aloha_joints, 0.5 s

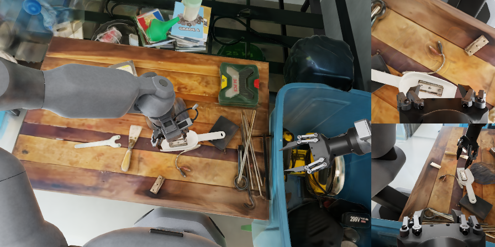R joints -93 -15 50 96 54 13 -86, 330 -291 207, -18 68 -71, 97 25 0, 57. L joints 124 66 -75 -105 -30 1 50, 373 41 74, -12 -11 -99, -52 85 -3, 78. Camera 136 -32 946, 34 4 -94, 13 -99 0
[2.160, 1.158, -1.313, -1.835, -0.531, 0.012, 0.868, 0.87, -1.623, -0.255, 0.870, 1.667, 0.950, 0.232, -1.504, 0.64]

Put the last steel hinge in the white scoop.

[2.169, 0.899, -1.280, -2.263, -0.824, 0.620, 0.542, 0.88, -1.623, -0.255, 0.870, 1.667, 0.950, 0.232, -1.504, 0.65]
